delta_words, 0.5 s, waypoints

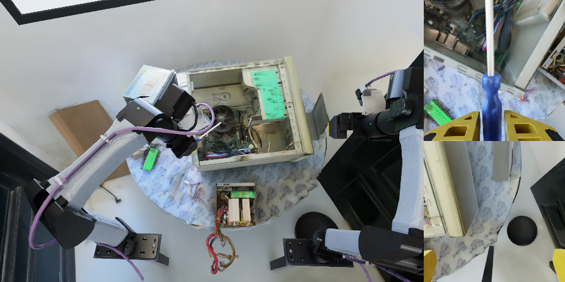R 382 550 367, -1 89 46, 100 2 -2, 93. L -77 616 361, 29 92 25, 58 4 -81, 14. Camera 861, -1 85 52, 100 1 0

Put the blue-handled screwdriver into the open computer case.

R right 0 L right 84 down 3 away 30 tipaway 8 cw 13 tipleft 6 close 7
